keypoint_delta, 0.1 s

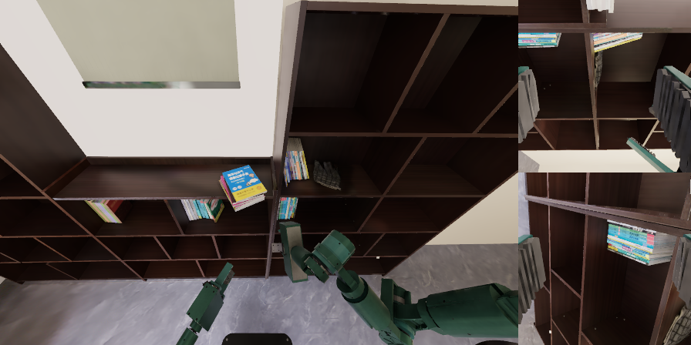R 93 616 322, -9 78 62, -11 -62 78, 64. L -104 690 244, 46 1 89, 1 -100 0, 60. Base. Camera 1117, 0 66 75, 100 -1 0

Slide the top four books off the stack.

R500500500499498503501503496 L500500500500505500500496500 B509503500
